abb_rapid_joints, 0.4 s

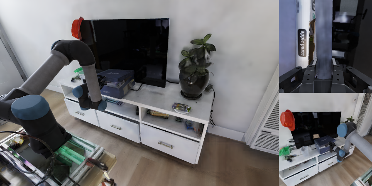R joints -172 -23 113 -265 -97 -94, 620 194 178, 99 1 -11, 10 9 99, 27. Camera -180 -632 698, 73 44 -52, 48 -87 -6
MoveAbsJ [-171.7,-22.6,113.3,-264.5,-97.4,-93.9], vmax, fine, tool0;
g_MoveTo 27.2;

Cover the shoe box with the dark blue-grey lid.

MoveAbsJ [-171.9,-18.1,110.9,-268.3,-97.2,-89.8], vmax, fine, tool0;
g_MoveTo 0.3;
